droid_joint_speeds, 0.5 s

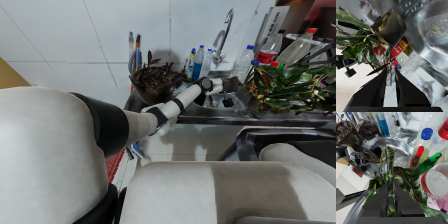R joints 25 115 63 -72 55 53 -90, 497 -508 271, 51 46 -73, 49 -85 -20, 10. L joints -34 -17 -40 -72 -114 -33 4, 538 -327 137, 26 -95 -17, 65 30 -70, 19. Torso joints 671. Base. Camera 63 59 421, 70 0 -71, 0 -100 1

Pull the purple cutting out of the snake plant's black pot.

[0.00, 0.00, 0.00, 0.00, 0.00, 0.00, 0.00, 1.00, 0.00, 0.00, 0.00, -0.01, 0.01, 0.00, 0.00, 0.80, 0.000, 0.000, 0.000, 0.000]
